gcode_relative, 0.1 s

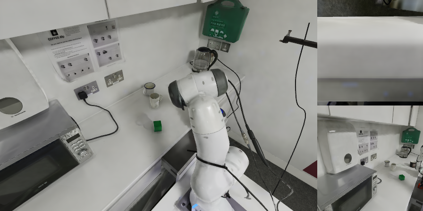R 238 -348 -166, 20 1 -98, -3 100 0, 72. Camera -16 332 770, 54 -51 -67, -70 -72 -1

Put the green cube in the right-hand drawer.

G91 G1 X0.0 Y0.0 Z0.0 A0.0 B0.0 C0.0 S72.2
